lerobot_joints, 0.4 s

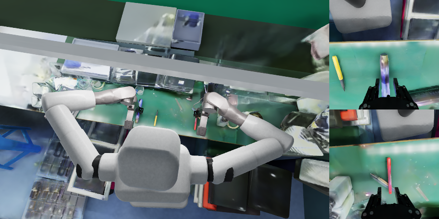R joints 74 69 -91 -120 -18 -26 79, 301 -243 83, 1 0 -100, 21 98 0, 32. L joints -95 39 121 -106 20 -27 -58, 337 143 34, -1 0 -100, 13 99 0, 34. Camera -1 -39 1139, 31 1 -95, 3 -100 0
{"right_j1.pos": 73.5, "right_j2.pos": 68.5, "right_j3.pos": -90.8, "right_j4.pos": -120.3, "right_j5.pos": -18.0, "right_j6.pos": -26.3, "right_j7.pos": 79.1, "right_grip.pos": 46, "left_j1.pos": -95.0, "left_j2.pos": 38.8, "left_j3.pos": 121.5, "left_j4.pos": -106.0, "left_j5.pos": 20.3, "left_j6.pos": -27.2, "left_j7.pos": -57.6, "left_grip.pos": 48}

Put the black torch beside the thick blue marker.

{"right_j1.pos": 73.5, "right_j2.pos": 68.5, "right_j3.pos": -90.8, "right_j4.pos": -120.3, "right_j5.pos": -18.0, "right_j6.pos": -26.3, "right_j7.pos": 79.1, "right_grip.pos": 44, "left_j1.pos": -97.4, "left_j2.pos": 43.3, "left_j3.pos": 120.5, "left_j4.pos": -106.8, "left_j5.pos": 11.4, "left_j6.pos": -17.2, "left_j7.pos": -62.4, "left_grip.pos": 49}
